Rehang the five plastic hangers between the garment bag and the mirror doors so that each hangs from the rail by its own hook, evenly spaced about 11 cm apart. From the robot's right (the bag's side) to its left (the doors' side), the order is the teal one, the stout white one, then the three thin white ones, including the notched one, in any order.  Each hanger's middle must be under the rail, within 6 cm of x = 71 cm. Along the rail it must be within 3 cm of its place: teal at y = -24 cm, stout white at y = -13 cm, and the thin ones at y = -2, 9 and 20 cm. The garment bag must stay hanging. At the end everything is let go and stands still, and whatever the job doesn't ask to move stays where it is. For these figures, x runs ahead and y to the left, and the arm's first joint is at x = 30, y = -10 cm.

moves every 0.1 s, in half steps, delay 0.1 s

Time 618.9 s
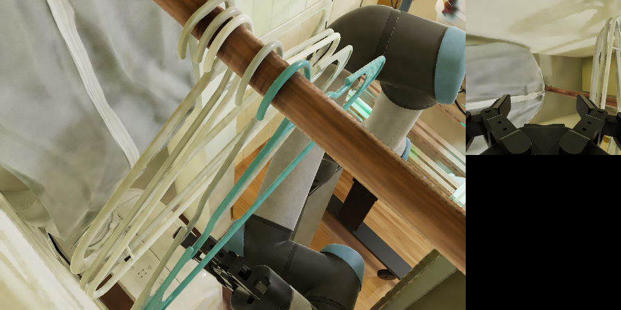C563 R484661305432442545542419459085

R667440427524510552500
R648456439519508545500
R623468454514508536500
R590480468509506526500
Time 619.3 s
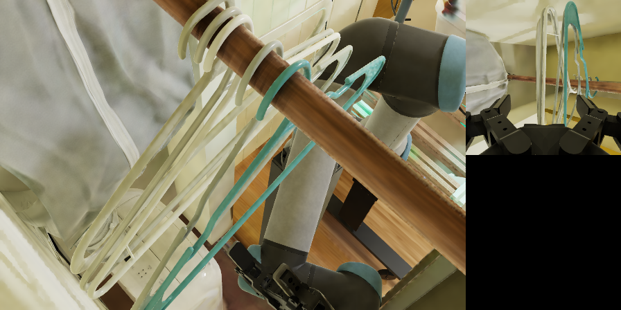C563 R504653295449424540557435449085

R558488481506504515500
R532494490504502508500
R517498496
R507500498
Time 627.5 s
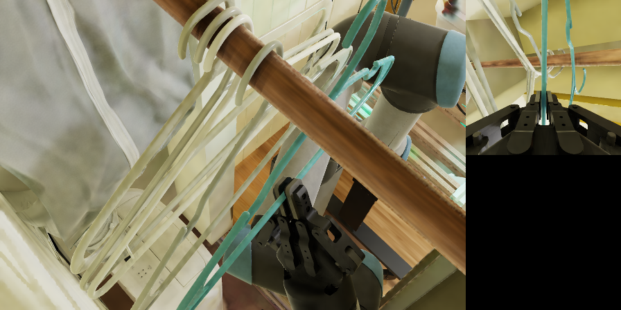C563 R511621303472420553574447459007

R500500506493500505493
hold
hold
hold
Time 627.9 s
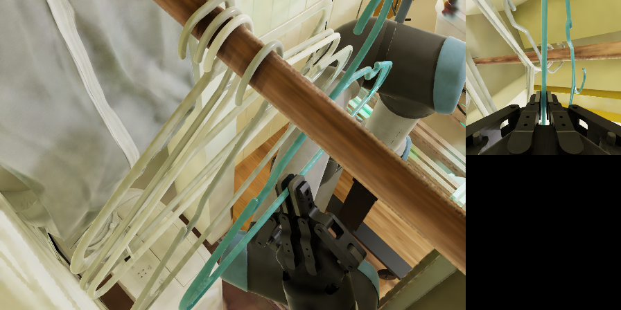C563 R511621304474422556576447461007

hold
R497504500
R493518496507500501493
R487540494513500500493
R480568493521500502493
R474598496530498502493
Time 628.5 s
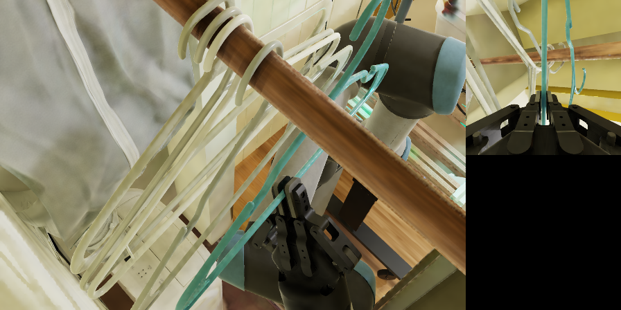C563 R510623304474420555576448460007

R469626503537498500493
R465654510544496498493
R465680520548494496493
R469702531553492493493
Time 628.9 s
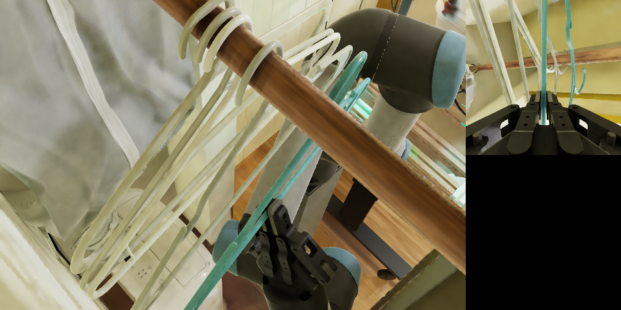C563 R506637303475413543576455454007

R474720546556490490493
R484730560556488487493
R493736573555486484493
R503734584554486480493
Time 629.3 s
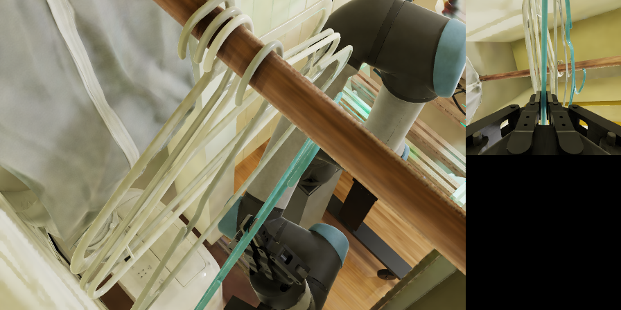C563 R503662308470407521577463448007

R512728591549486479493
R520714593546486476493
R527694591541488477493
R533668585534488479493
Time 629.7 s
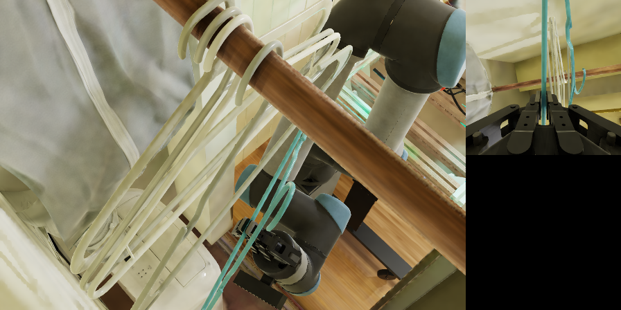C563 R503690318462407500577468445007

R530636573528490482493
R526600556520494486493
R519564537513496490493
R512536523508498494493
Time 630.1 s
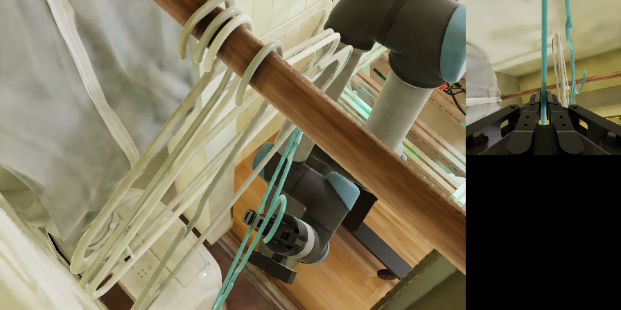C563 R506707327455412487577469444007

R508520512
R505510507
R503506503
R503504503
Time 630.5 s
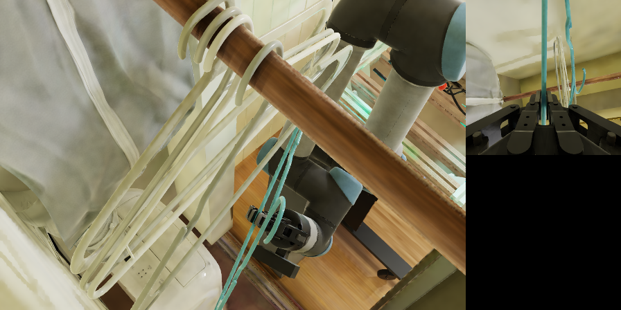C563 R507710329454413485577469444007

hold
hold
R489492501499502502493
R457468501494506500493
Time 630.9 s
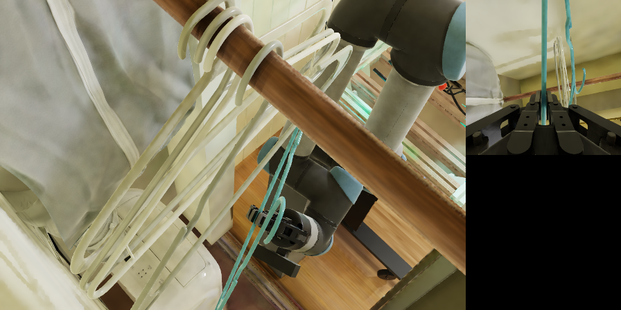C563 R507710329454413484577469444007

R408432506487512500493
R355384519479518500493
R309334546471526504493
R340354543475522502493
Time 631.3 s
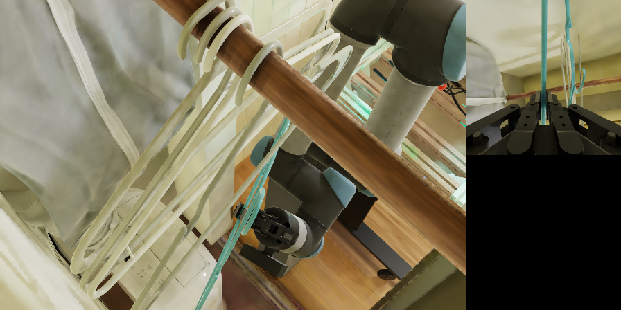C563 R498704329453412490574467442007

R325316577471526507493
R324280615467528508493
R362316601472522508493
R365280637470526511493
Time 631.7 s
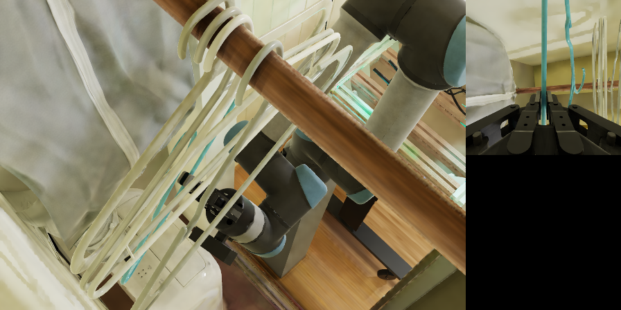C563 R477683337454411505569461439007

R408334608479520509493
R418302640477522512493
R435282663474524515493
R456322636478520513493
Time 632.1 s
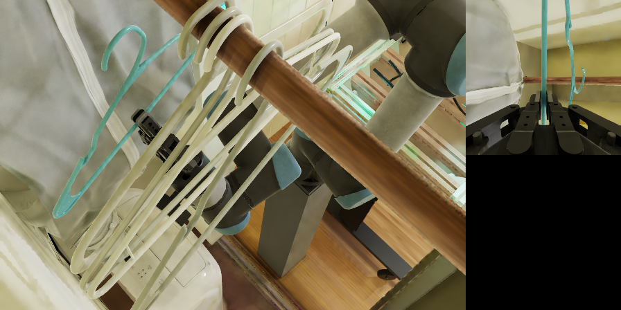C563 R463660352459411518564457437007

R475316644480520514493
R493332633483518514493
R502360612487514512493
R505400580489510509493
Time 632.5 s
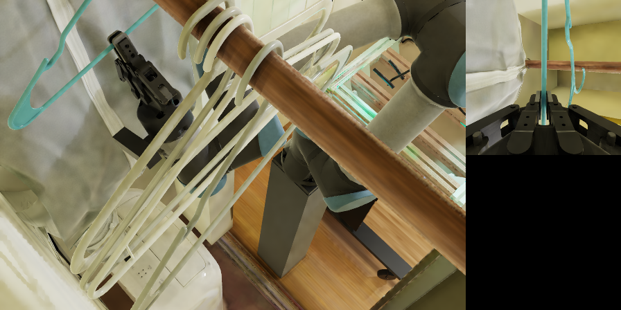C563 R459639369465411529561455435007

R505436549493506505493
R504464527496504505493
R501480514
R502488507
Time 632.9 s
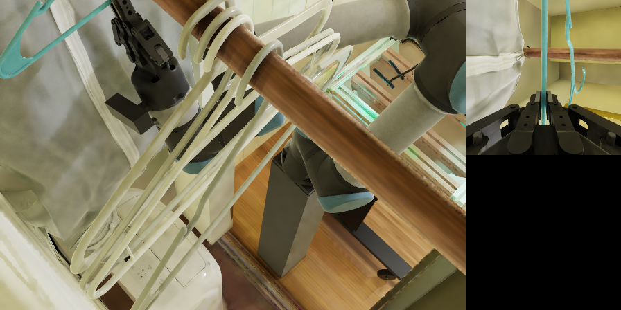C563 R459629376469411533560455434007

R500492506
R500494503
hold
hold
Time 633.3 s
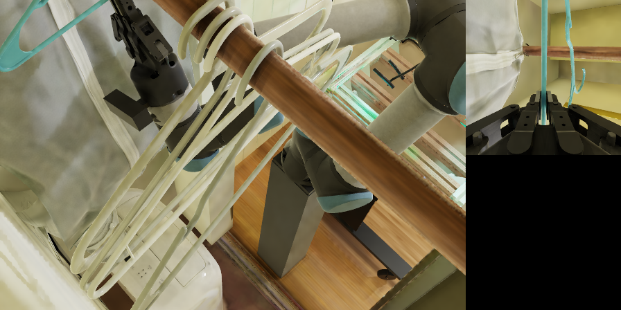C563 R459628377470411533560455434007

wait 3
R495492496498500496493
R491482492494500492493
R489472488491500489493
R486466486489500488493
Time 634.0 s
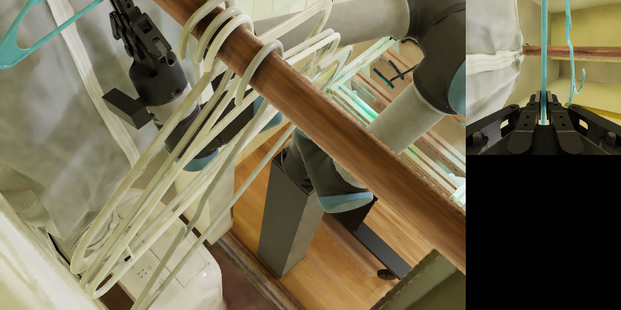C563 R459627377469412535560453435007

R481466482489500488493
R480466478489500488493
R477470475491500492493
R475474471494500495493
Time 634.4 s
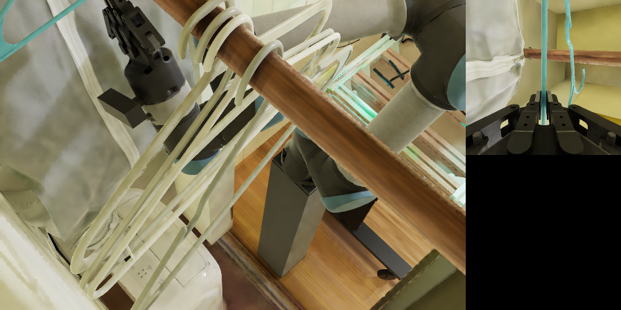C563 R457623375465415539558448437007

R472480468
R469484466
R467492464
R469496466
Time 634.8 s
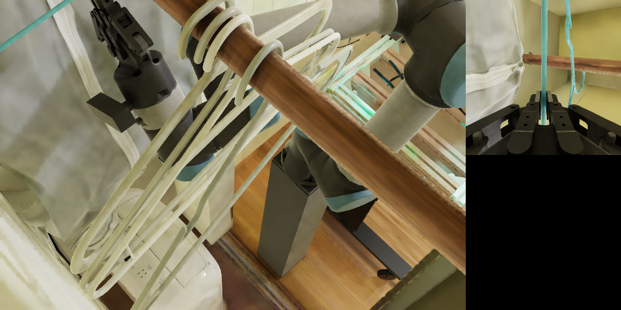C563 R453620372464416541557446438007

R476500472
R478504473
R478508476
R480508478
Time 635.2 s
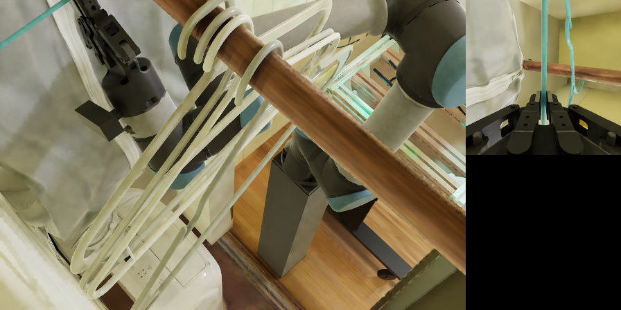C563 R450620369464416541557446438007

R483512480
R484514481
R487516484
R489516485
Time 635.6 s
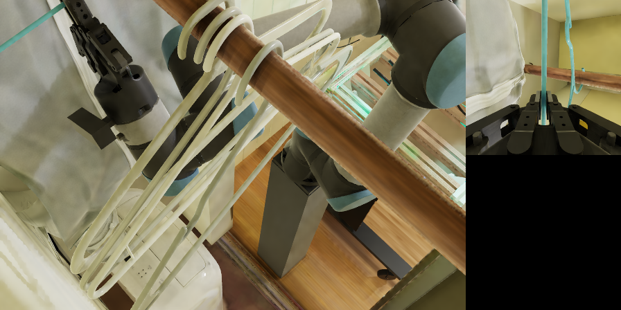C563 R448621366464416541557446438007

R492518488
R495520490
R496520492
R498520493
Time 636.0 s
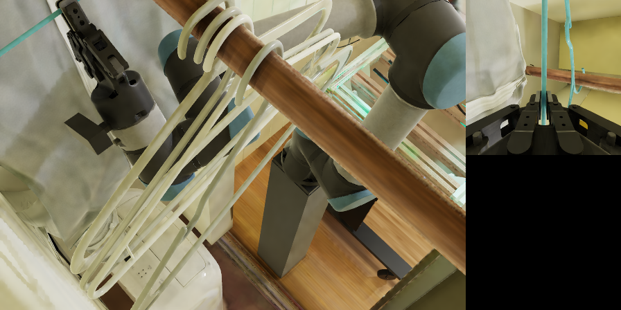C563 R447623365464416541557446438007

R500520494
R500518494
R498516496
R498516496
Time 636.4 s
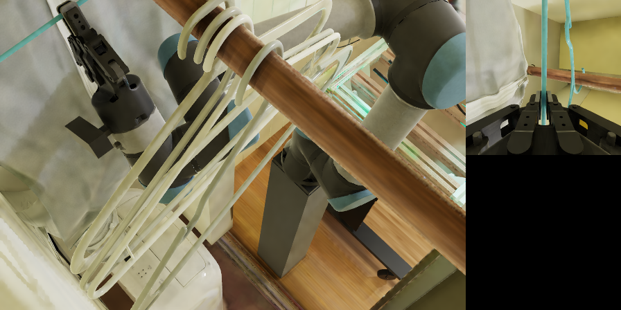C563 R446625365465416541557446438007

R498514496
R500514497
R500514497
R500514497
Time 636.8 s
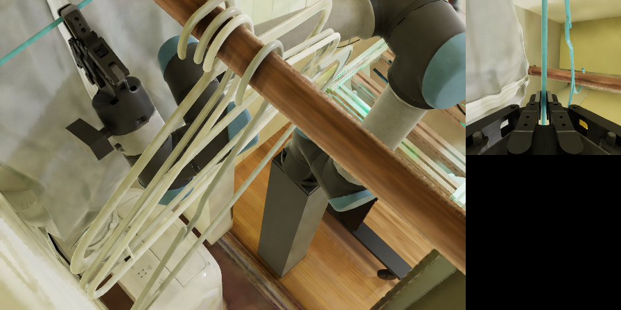C563 R446626365464416541557446438007

R500512497
R500512497
R500512497
R500512497
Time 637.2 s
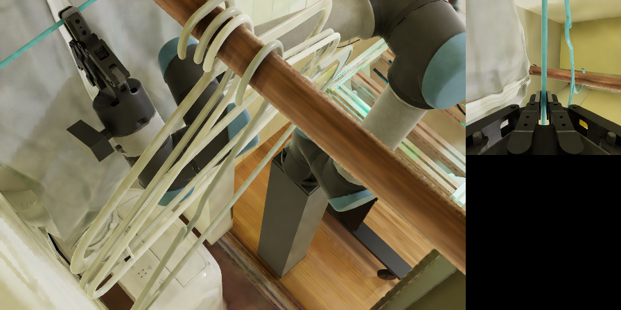C563 R446627365464416541557446438007

R500514497
R500514497
R500512497
R500510497
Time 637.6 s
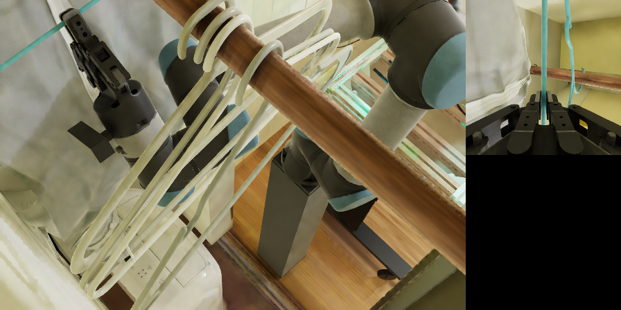C563 R446628365464416541557446438007

R500508497
R500506497
R500506497
R500504497
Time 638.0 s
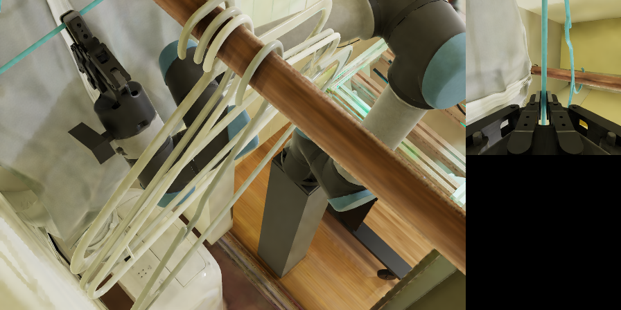C563 R446629365464416541557446438007

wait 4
R500502500
R500504500
R500506500501500498514
R500508500501500498510
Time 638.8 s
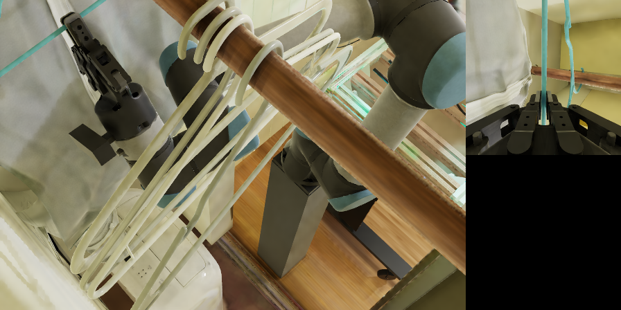C563 R446629365464416541557446438007

R500508500501500498510
R497508500500500500510
R497508500
R500506500
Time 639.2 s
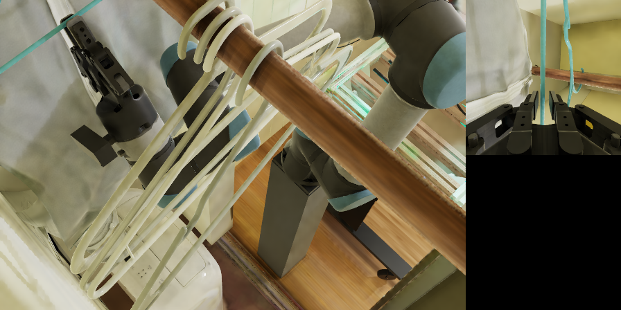C563 R447630365464416540557446438017

R500506500
R501506498
R503506497
R504506498
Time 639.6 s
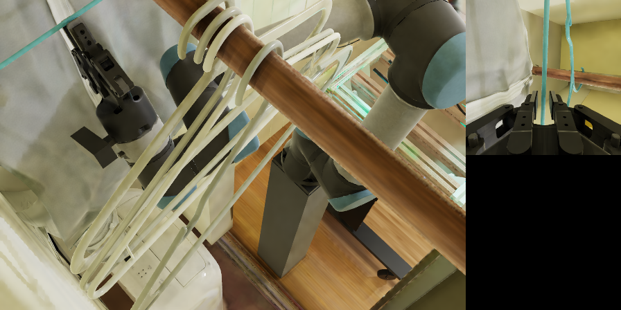C563 R447631364464416540557446438017

R504506498
R504506498
R504504498
hold
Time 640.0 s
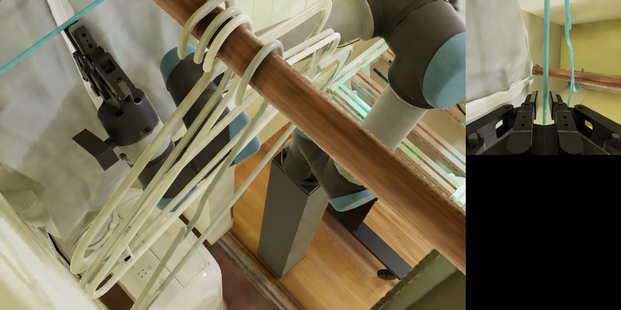C563 R447632364464416540557446438017

hold
hold
hold
R505498488
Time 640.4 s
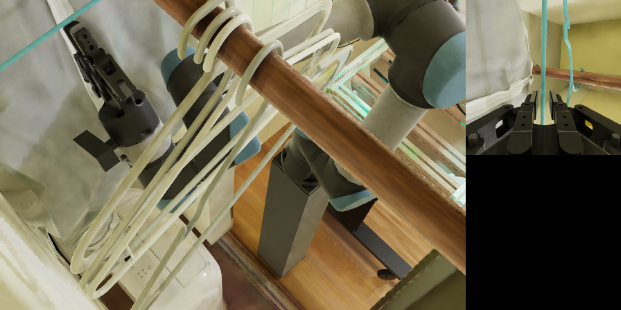C563 R447632364464416540557446438017

R519500453500498500500
R542504401502496501500
R575510346502492501500
R617516297502488501500
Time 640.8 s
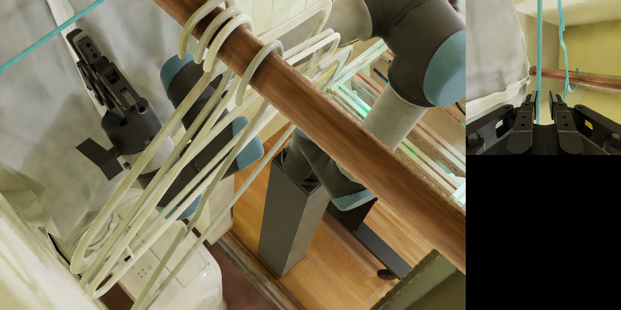C563 R449633359464416540557446438017

R659524265500486503500
R636520311499488502500
R667526309497486500500
R694534318497486497500
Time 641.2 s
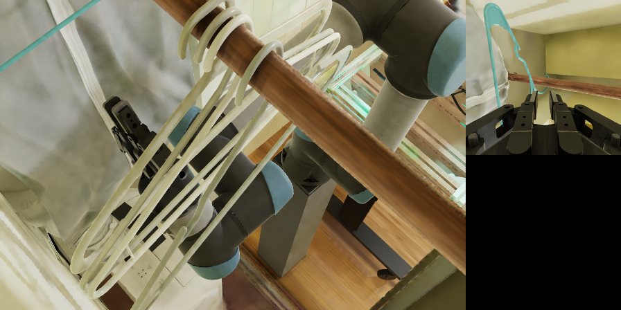C563 R464635334462415537561447441017

R659528359497488497500
R680534364497488495500
R685536381495488493500
R682536397495488493500
